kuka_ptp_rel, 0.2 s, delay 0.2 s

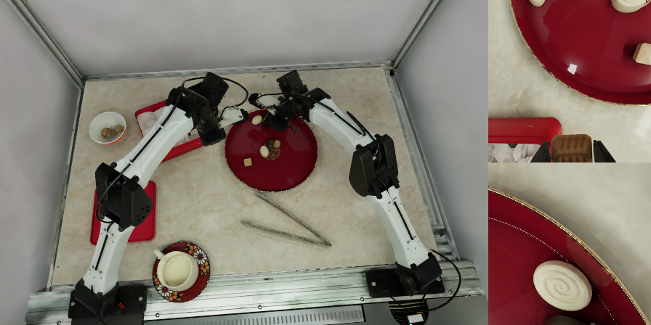R joints 26 155 138 -45 -19 -32, 530 -71 21, 25 49 -84, 89 -45 0, 26. L joints -35 140 137 -72 2 39, 438 94 113, 19 -17 -97, -95 -29 -14, 31. Camera -10 37 927, 40 -2 -92, -6 -100 0

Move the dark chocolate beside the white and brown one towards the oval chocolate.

R: PTP_REL {A1 0.00, A2 -0.02, A3 -0.13, A4 0.04, A5 0.00, A6 0.00}
R: GRIP(23.5)
L: PTP_REL {A1 2.79, A2 -0.78, A3 -0.88, A4 0.05, A5 -0.42, A6 3.95}
L: GRIP(26.8)
